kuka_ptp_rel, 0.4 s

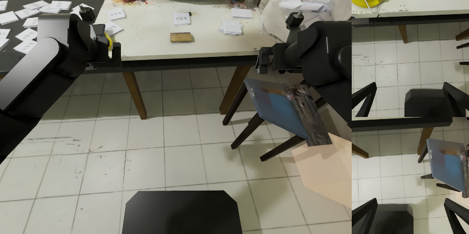R joints -36 41 38 -109 -38 -42 88, 581 -270 147, 47 -1 -88, -1 -100 1, 97. L joints 41 -37 -42 105 37 42 -89, 607 248 150, 47 1 -88, 1 -100 0, 99. Torso joints 100. Base. Camera 219 26 482, 50 0 -86, -1 -100 0

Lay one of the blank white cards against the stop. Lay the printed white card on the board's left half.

SET_base({forward 20.9, left -1.5, turn_left 0.08})
